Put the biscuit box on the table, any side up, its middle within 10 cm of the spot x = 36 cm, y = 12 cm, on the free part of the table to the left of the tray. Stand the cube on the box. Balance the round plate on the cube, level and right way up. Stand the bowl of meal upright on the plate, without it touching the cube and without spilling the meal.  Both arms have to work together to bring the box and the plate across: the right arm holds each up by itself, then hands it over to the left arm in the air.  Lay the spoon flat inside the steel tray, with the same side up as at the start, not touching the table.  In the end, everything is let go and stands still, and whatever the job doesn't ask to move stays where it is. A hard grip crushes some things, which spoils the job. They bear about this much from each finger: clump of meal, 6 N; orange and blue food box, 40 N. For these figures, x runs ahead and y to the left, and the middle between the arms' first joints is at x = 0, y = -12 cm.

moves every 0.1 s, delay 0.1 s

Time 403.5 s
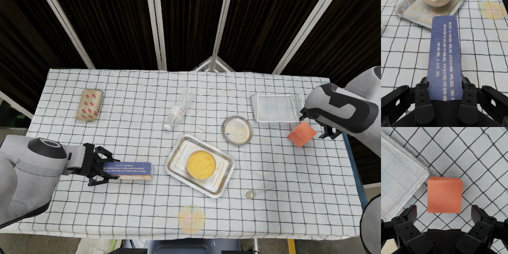C568 R624686325500600500566500425085e578560236 L441696286565576499499500400040e436551226

R502497498
R501496498
R500497498
R499497498
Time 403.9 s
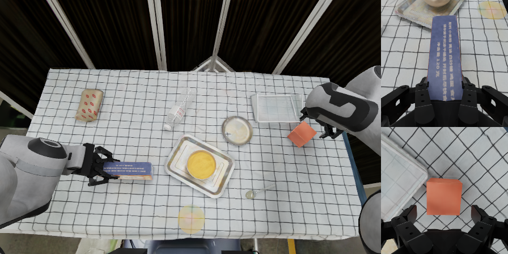C568 R624686325500600499566500425085e578560236 L441696286565576499499500400040e436551226

R498498498
R499498498
R499498497
R500498497
R500498497
R501507499500502500500 L499500499500500500540
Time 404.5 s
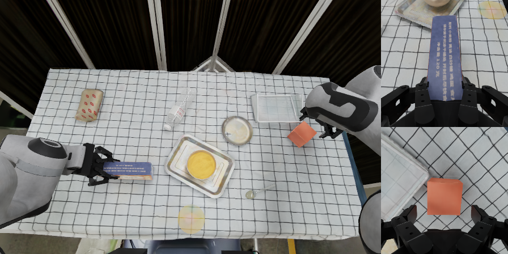C568 R624686325500600499566500425085e578560236 L441696286565576499499500400040e436551226

R502517500500503500500 L499500499500500500540
R502528501500504500500 L499500499500500500540
R502537503500505500500 L500500499500500500539
R502542505501505500500 L495490498500500499525
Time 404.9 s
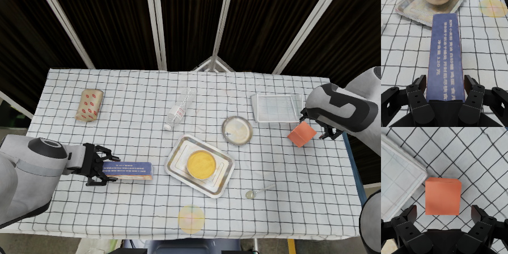C568 R625688324500600498566499425085e579561237 L440696287564577500499500400066e436551226

R502543507502505500500 L487480498500500499512
R501537508502505500500 L480471497
R500529508503505500500 L476464497
R500522509503504500500 L477459498
